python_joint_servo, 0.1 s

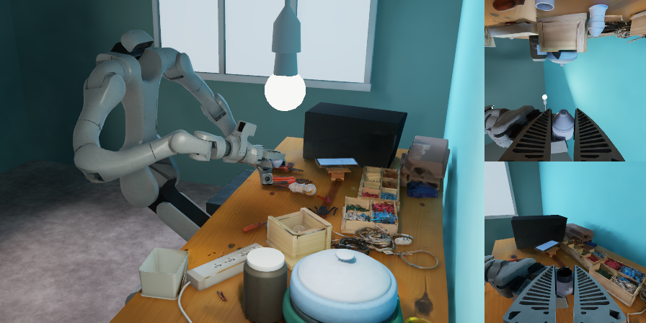R joints -76 -49 -15 -123 44 -34 30, 532 18 235, 45 84 -30, 88 -47 0, 33. L joints 68 49 59 -84 126 46 26, 532 14 203, 55 -80 25, 82 57 0, 41. Camera 1074 -1590 828, -36 87 -34, 92 39 0
right.servo_j([-1.321, -0.852, -0.263, -2.149, 0.763, -0.593, 0.526])
right.gripper.move(0.033)
left.servo_j([1.191, 0.859, 1.026, -1.469, 2.195, 0.810, 0.455])
left.gripper.move(0.041)

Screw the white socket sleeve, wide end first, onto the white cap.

right.servo_j([-1.335, -0.852, -0.263, -2.149, 0.759, -0.584, 0.520])
right.gripper.move(0.025)
left.gripper.move(0.026)
